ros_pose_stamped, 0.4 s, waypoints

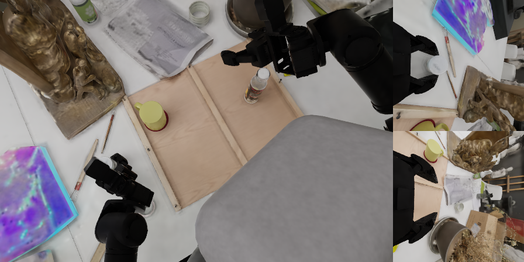R 491 -230 253, 70 12 -70, 17 -99 0, 92. L 386 289 33, 61 36 -71, 50 -87 0, 58. Camera 155 62 898, 23 -11 -97, -45 -89 0
right_pose: {position: {x: 0.4909, y: -0.2305, z: 0.2531}, orientation: {x: -0.919, y: -0.079, z: -0.385, w: 0.034}}
right_gripper: {position: 0.0921}
left_pose: {position: {x: 0.3861, y: 0.2893, z: 0.0331}, orientation: {x: -0.892, y: -0.240, z: -0.371, w: 0.100}}
left_gripper: {position: 0.0578}

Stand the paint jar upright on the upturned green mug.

right_pose: {position: {x: 0.4910, y: -0.2307, z: 0.2532}, orientation: {x: -0.919, y: -0.078, z: -0.384, w: 0.034}}
right_gripper: {position: 0.0924}
left_pose: {position: {x: 0.3847, y: 0.2888, z: 0.0527}, orientation: {x: -0.893, y: -0.240, z: -0.368, w: 0.100}}
left_gripper: {position: 0.0347}
